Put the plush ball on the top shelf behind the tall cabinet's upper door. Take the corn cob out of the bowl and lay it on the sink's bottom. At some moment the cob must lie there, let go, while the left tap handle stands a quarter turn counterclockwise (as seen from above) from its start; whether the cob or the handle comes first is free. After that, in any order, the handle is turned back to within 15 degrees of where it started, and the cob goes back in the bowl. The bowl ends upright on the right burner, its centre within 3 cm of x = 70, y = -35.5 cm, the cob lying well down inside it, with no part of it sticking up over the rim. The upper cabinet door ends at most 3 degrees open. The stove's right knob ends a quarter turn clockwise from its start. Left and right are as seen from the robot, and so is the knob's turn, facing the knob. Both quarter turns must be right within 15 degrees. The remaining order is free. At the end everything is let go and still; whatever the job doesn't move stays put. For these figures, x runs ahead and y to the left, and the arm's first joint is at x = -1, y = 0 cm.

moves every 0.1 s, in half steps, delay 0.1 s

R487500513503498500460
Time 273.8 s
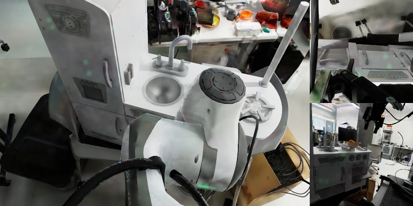C553 R515658320491598518402488517088e512555195

R473498525507498498460
R439496559514494496460
R405496588521492493468
R377496614526490493477
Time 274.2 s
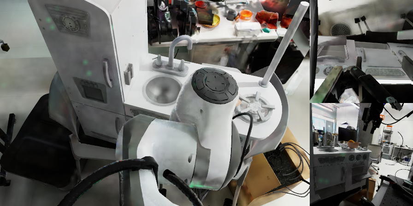C553 R511657323492597522402489514062e512555197

R363496632530488491486
R360496642530486491495
R359496646530486491500
R360496649530488491500
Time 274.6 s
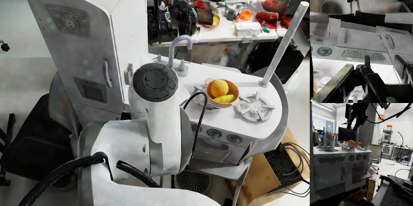C553 R492656339495593536401492506044e509555207

R360496652530488491500
R362496646529488492500
R365496643531488494500
R392498618524490496500
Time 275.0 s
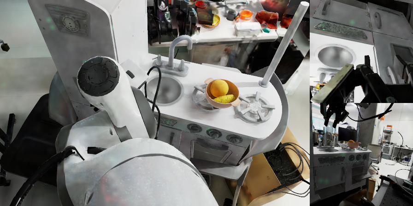C553 R472655358497587549400498498044e506557223

R417498595518494499500
R452496564510496500500
R477492543507498501500
R490490525
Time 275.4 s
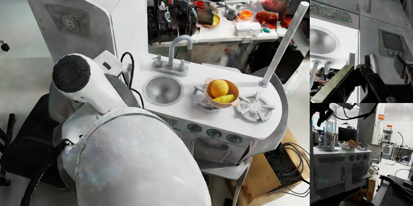C553 R460656369497583555400500495044e504560235

R495490516
R496492512
R497492510
R495494509
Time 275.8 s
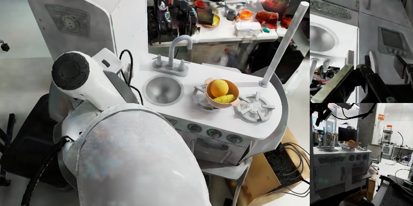C553 R459655371497583556400500494044e504561236

R497498508
R498500503
hold
hold
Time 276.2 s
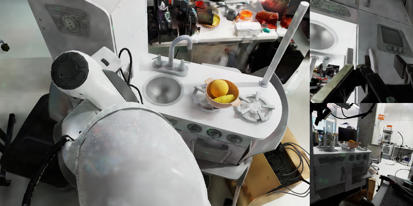C553 R459655372496582557400500494044e504561237

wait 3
R500496516
R501494531
R501490560
R502490578
R503514581
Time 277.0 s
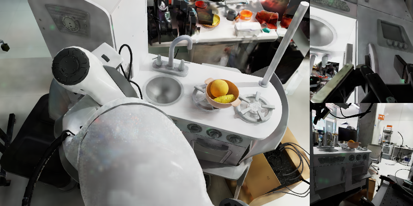C553 R459653376496581559400499495044e503562239

R502538578
R501550560494500498500
R500550546494498498500
R501532528
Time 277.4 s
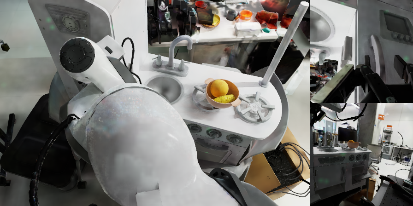C553 R459657386496581558400498495044e503567247

R499514517
R501500508
R502494504
R503494500500498497460
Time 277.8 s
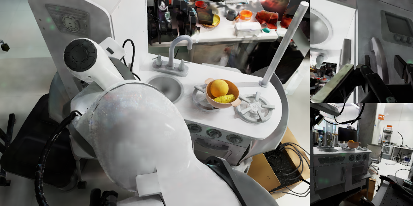C553 R459660389496582558400498495044e502570251

R503498500498498496460
R502500497498498496460
R502500497497500498468
R502500497498500499477
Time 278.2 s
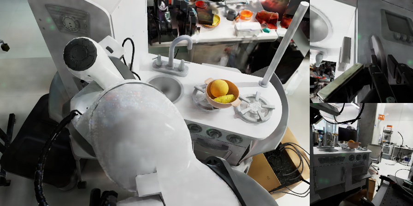C553 R459660390496581558400499494019e502570251

R502500497498502499484
R502500497498502499484
R502500497498502499484
R502500497
